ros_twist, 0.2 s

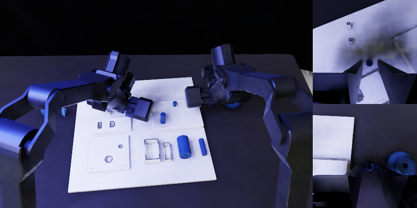R 484 -184 24, 49 6 -87, 12 -99 1, 26. L 444 81 33, 46 -18 -87, -36 -93 0, 29. Camera -120 -2 713, 65 -1 -76, -1 -100 0

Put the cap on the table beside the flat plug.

right_twist: {linear: {x: 0.000, y: 0.000, z: 0.000}, angular: {x: 0.00, y: 0.00, z: 0.00}}
right_gripper: {position: 0.027}
left_twist: {linear: {x: -0.002, y: 0.001, z: -0.028}, angular: {x: 0.00, y: 0.00, z: 0.00}}
left_gripper: {position: 0.029}
